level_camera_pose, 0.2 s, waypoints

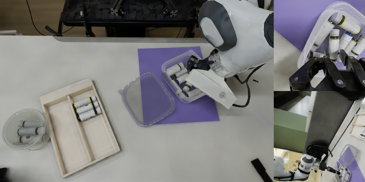R 213 570 354, -13 95 29, -82 -27 50, 32. Camera 617, 1 89 46, 100 -1 0
R553642338487595529418473550032

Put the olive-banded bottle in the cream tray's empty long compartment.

R553645340487595527418475551032
